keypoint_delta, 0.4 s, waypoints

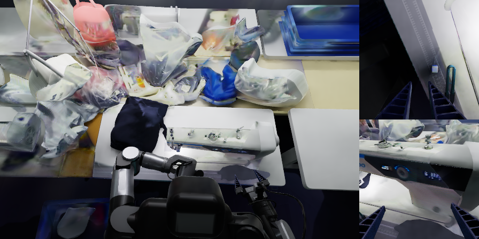R 324 1061 168, -24 29 93, 97 0 25, 103. L -20 1193 172, -19 98 8, 41 0 91, 28. Camera 1283, -1 91 41, 100 2 0

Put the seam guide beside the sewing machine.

L500499501501500505497500497
